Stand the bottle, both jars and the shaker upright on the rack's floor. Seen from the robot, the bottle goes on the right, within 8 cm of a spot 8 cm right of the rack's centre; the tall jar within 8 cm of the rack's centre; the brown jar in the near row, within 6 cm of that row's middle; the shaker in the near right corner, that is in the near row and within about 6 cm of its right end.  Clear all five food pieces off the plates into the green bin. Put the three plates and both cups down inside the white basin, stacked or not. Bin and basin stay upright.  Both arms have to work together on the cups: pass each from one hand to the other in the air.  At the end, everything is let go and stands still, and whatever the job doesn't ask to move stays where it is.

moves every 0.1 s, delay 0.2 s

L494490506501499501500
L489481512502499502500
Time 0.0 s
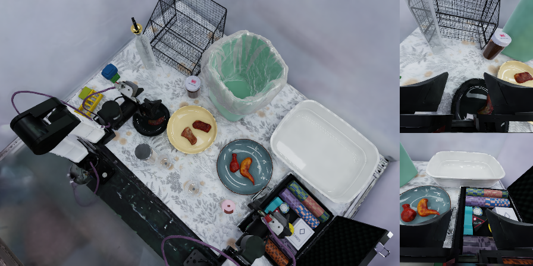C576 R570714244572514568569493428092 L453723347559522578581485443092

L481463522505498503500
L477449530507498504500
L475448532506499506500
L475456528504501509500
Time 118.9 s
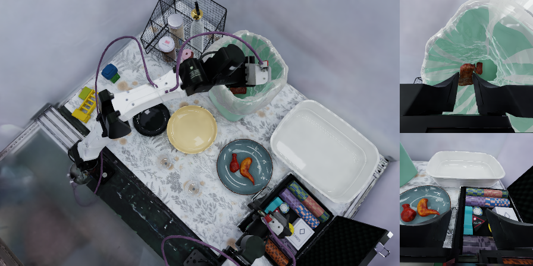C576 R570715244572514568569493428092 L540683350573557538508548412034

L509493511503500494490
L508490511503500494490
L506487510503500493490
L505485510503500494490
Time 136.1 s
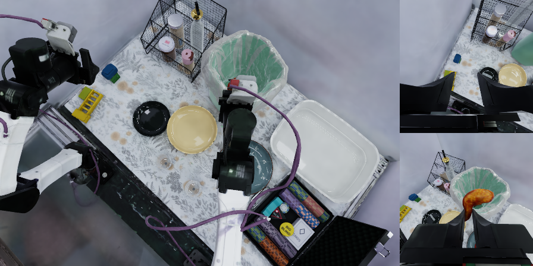C576 R525655325510529595599503489018 L416666347525559577595499470058

R526500534503507499490
R528497543504507499490
R527501534503507499490
R526514531501506499490
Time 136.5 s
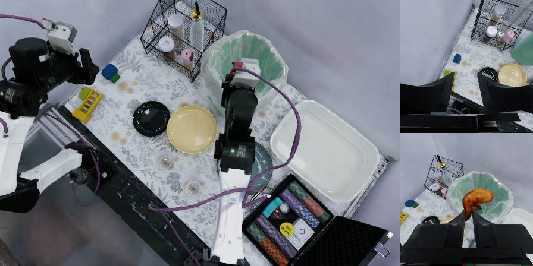C576 R527654336511527596599504487018 L416666347525559577595499470058

R524520530500505499490
R522515532502505499490
R520521531502505499490
R518527524501505499490
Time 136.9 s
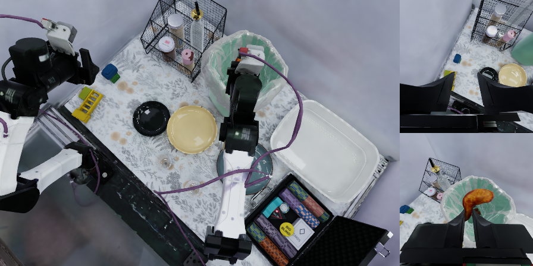C576 R531659346512528595599504486018 L416666347525559577595499470058

R517525520502504499490
R516513516504504499490
R516506516506504498490
R516503516507505498490
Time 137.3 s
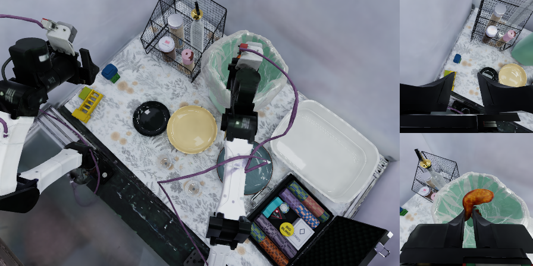C576 R532670351512533594599504485018 L416666347525559577595499470058

R516502516507505498490
R516504516507505498490
R515502515507504498490
R515500514507504498490
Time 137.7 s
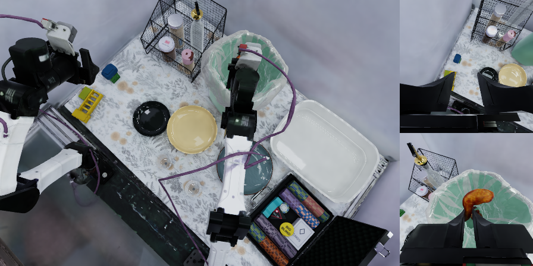C576 R532674353512533594599504485018 L416666347525559577595499470058

R515498513507504498490
R515499514507504498490
R515498513507504498490
R515495511507505498490
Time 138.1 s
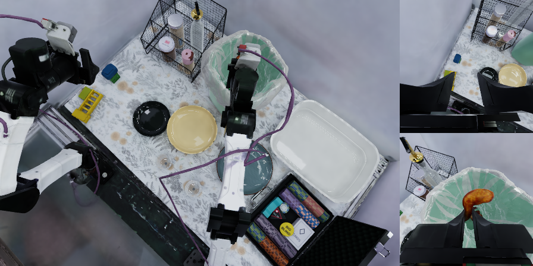C576 R532676354512533594599504485018 L416666347525559577595499470058

R515492510507505498490
R515489509507505498490
R514489509507504498490
R514490508507504498490
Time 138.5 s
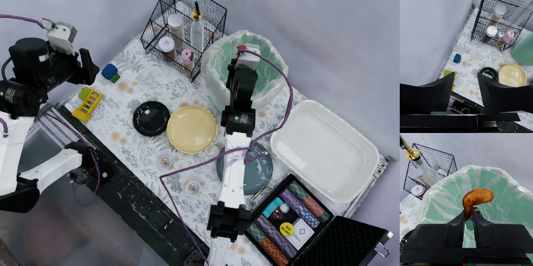C576 R533678355512533594599504485018 L416666347525559577595499470058

R513492507506504498490
R511494505505504498490
R508497503503503499490
R504499501
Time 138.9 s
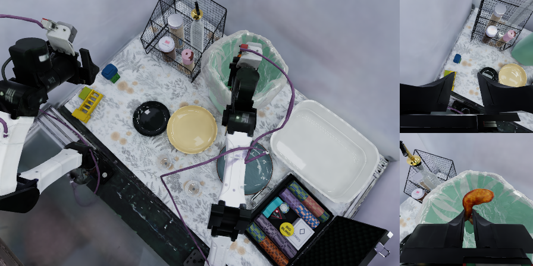C576 R535675357515528595599504484018 L416666347525559577595499470058

R501501500
R499503499
R499504499
R499504499
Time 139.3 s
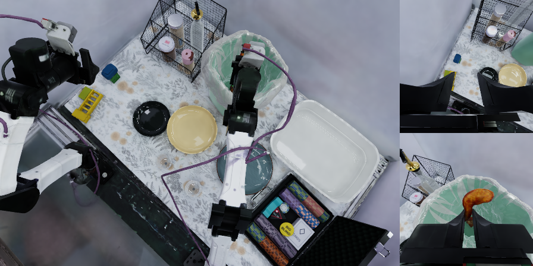C576 R536674357517526595598503482017 L416666347525559577595499470058

R499505499
R499504499
R499504499
R499504499
R499504499
R499504499499500500526
R499504499499500500526
R498494493499500500524
R497481487
R495463474499500500500
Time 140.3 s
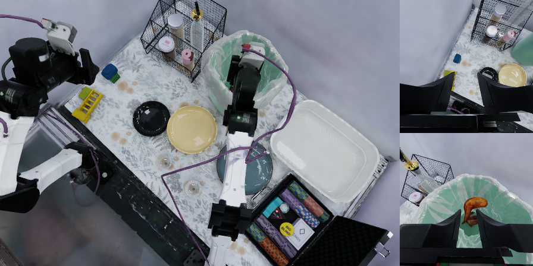C576 R536675357517527595598503482042 L416666347525559577595499470058

R494445462499501501500
R492439451498504502519
R494443459501504501519
R494458456498505502513
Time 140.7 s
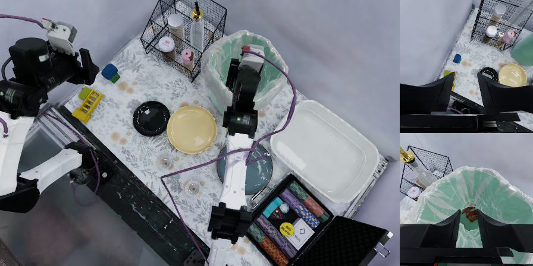C576 R536672351517533593598504481048 L416666347525559577595499470058

R495477455494507504500
R495494464491506504500
R494495459490507504517
R492490455491508504517
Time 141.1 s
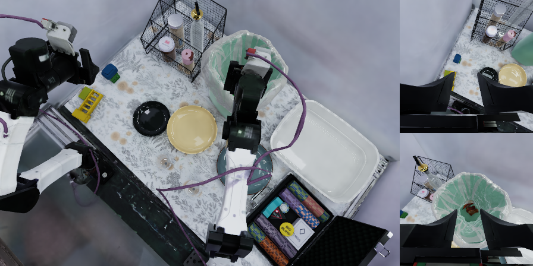C576 R536664340521536591597505475060 L416666347525559577595499470058

R489489446490509505512
R489482455493507504500
R490485455494507504511
R492496454492508504511
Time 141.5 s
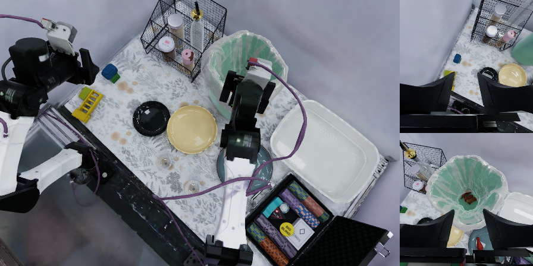C576 R535665329526546585594506467077 L416666347525559577595499470058

R492508448488510505508
R492505458490508504500
R493507460491508504505
R494513460491508505505
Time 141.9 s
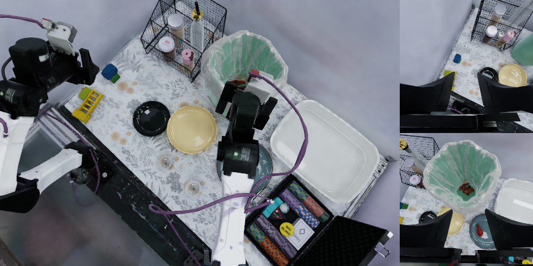C576 R534667318530555578591507460087 L416666347525559577595499470058

R495522455489509505500
R495514464491507504500
R496514466492508503500
R496516467493508503500
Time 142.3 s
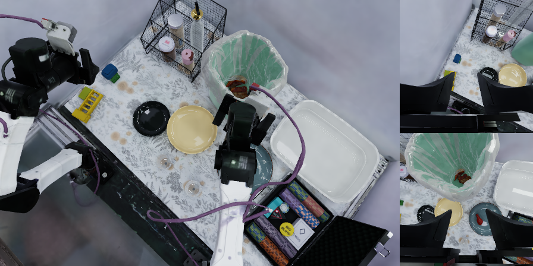C576 R534676308532565569588507452091 L416666347525559577595499470058

R496525462491509504500
R496517469493507503500
R497516470493507503500
R498517469493508503500
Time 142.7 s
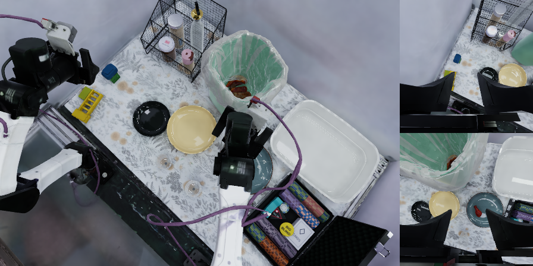C576 R534685299534573560584506445091 L416666347525559577595499470058

R498524463491509504500
R498517469493508503500
R500518470493508503500
R501520470493508502500
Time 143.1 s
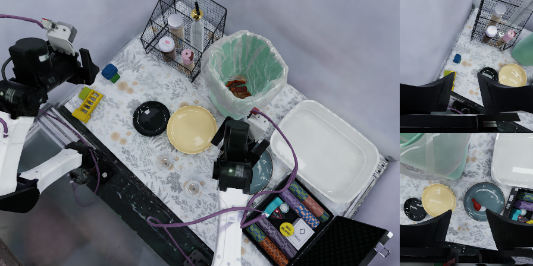C576 R533694292534579551580504440091 L416666347525559577595499470058

R501526465491509503500
R501518472493507502500
R503520477496506501500
R505523480497505500500
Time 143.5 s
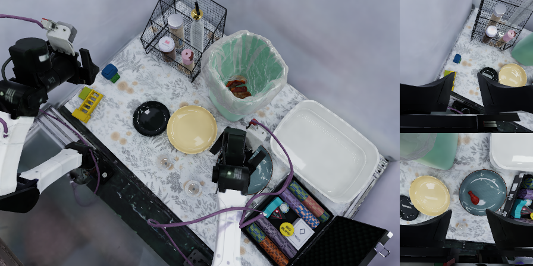C576 R532704284534585541576502435091 L416666347525559577595499470058

R506527480498504500500
R506519487500504499500
R507513497503503498500
R507507504504502498500
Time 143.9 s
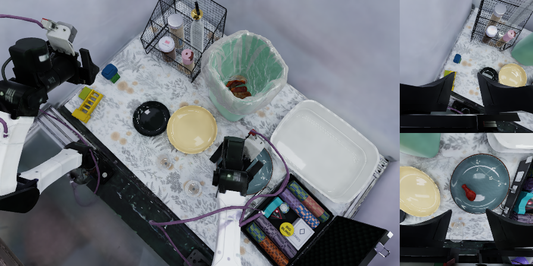C576 R533715277533588534573498432091 L416666347525559577595499470058

R507506506504501498500
R507507505503501498500
R506509503
R505511501
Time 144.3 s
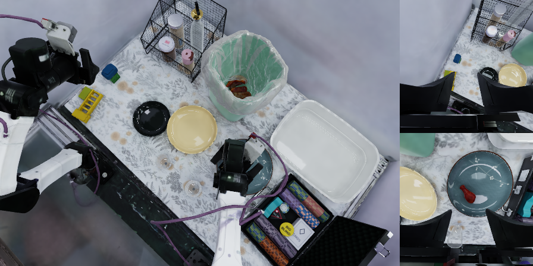C576 R534717279534587537573501431091 L416666347525559577595499470058

R505512501
R505512500
R505512500
R505509499
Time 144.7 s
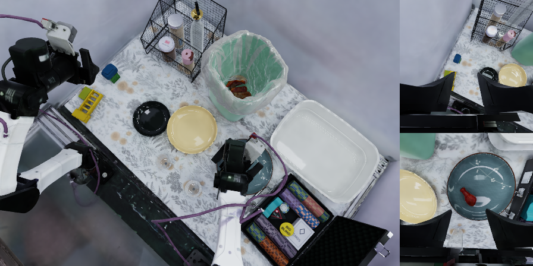C576 R535720280534586537572501431091 L416666347525559577595499470058

R504506499
R503504498
R503503497
R503503497
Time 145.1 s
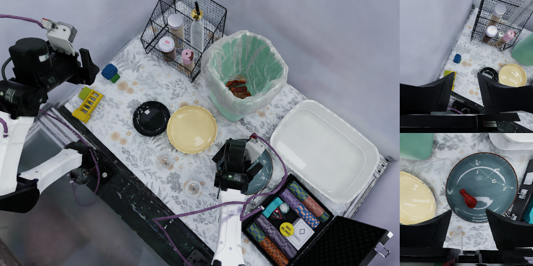C576 R535722280535586538572502431091 L416666347525559577595499470058

R503503496
R502503496
R502503497
R501502498
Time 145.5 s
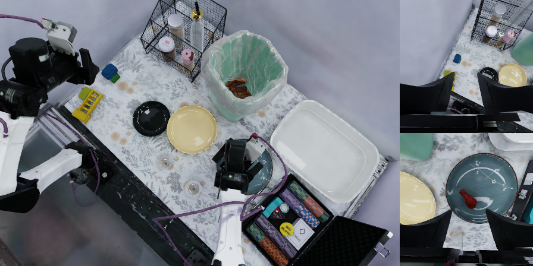C576 R535722280535586538572501430091 L416666347525559577595499470058

R501501498
hold
hold
hold
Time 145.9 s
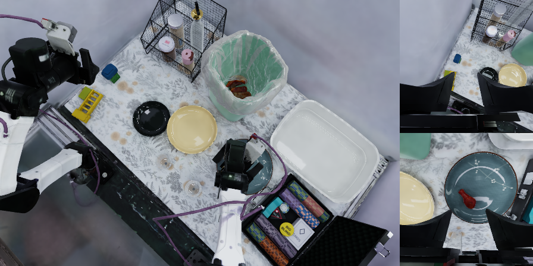C576 R536723279535586537572500431091 L416666347525559577595499470058

hold
hold
R501503499500501500481
R502507498500501500481
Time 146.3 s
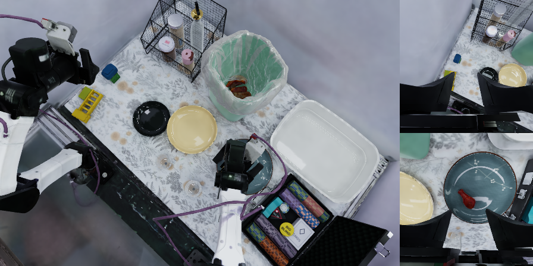C576 R536723279535586537572500431091 L416666347525559577595499470058

R504513500500501500486
R506517505
R507520509
R507522511
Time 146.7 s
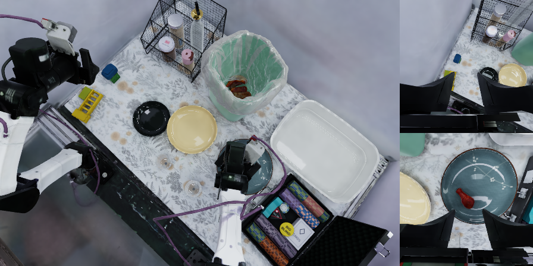C576 R536726278536587535572499430073 L416666347525559577595499470058

R505519509
R503515509
R502509508503500500500
R501505508503500500500
